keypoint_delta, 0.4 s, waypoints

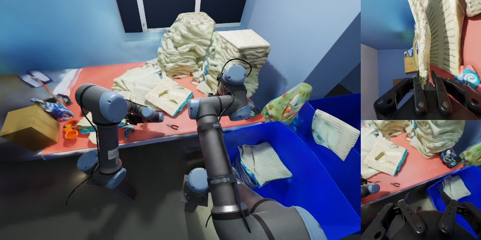R 222 570 578, 9 90 44, 99 -2 -16, 87. L -440 871 705, -98 19 10, 19 98 -3, 35. Camera 980, 0 78 63, 100 0 0

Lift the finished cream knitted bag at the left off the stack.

L497423501487440502505508500
